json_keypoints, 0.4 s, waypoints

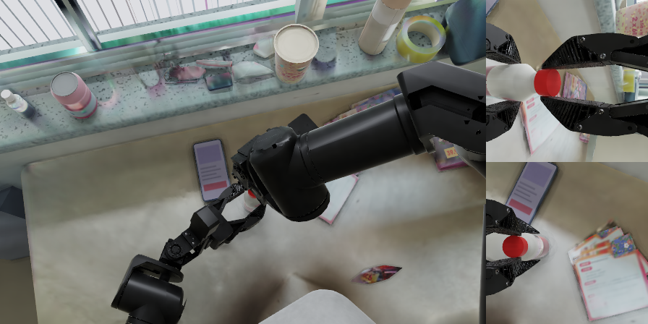R 391 -63 132, 0 0 -100, -90 -44 0, 30. L 394 -70 67, 42 -83 -35, -89 -46 1, 47. Camera 190 12 1021, 29 -7 -95, -23 -97 0
{"right": {"points": [390.7, -63.9, 251.5, 413.5, -52.6, 131.6, 368.7, -74.3, 131.4]}, "left": {"points": [342.9, 30.5, 110.1, 364.1, -84.8, 67.7, 423.6, -54.3, 67.2]}}

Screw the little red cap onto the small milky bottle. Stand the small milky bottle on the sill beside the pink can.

{"right": {"points": [391.4, -63.1, 247.4, 411.0, -62.8, 127.4, 371.6, -63.4, 127.4]}, "left": {"points": [343.7, 29.7, 112.4, 369.6, -83.6, 71.2, 419.9, -58.0, 71.1]}}
